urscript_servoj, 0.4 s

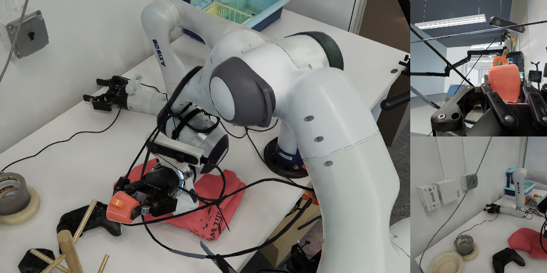R joints -10 48 0 -110 69 53 23, 424 181 269, -36 82 45, 92 40 0, 39. Camera -79 414 974, 55 -47 -69, -65 -76 0
servoj([-0.1693, 0.8310, 0.0051, -1.9282, 1.2064, 0.9257, 0.3981])
rq_move(140)

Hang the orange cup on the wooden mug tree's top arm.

servoj([-0.1643, 0.7499, 0.0143, -1.9589, 1.2486, 0.9287, 0.4527])
rq_move(255)
